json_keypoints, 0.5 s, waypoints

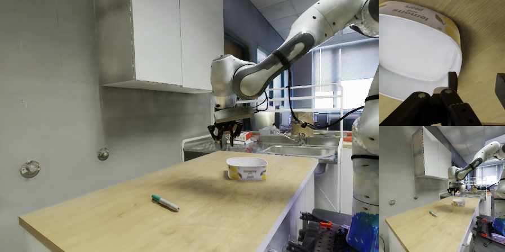R 470 4 159, 14 -34 -93, 75 65 -12, 42. Camera 69 810 295, 59 -81 -6, -81 -58 -4
{"arm": {"points": [453.0, 44.3, 270.4, 446.7, -16.2, 162.4, 492.9, 24.0, 154.8]}}

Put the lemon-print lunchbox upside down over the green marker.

{"arm": {"points": [436.6, 1.7, 270.3, 429.8, -62.5, 164.6, 480.1, -27.7, 158.1]}}
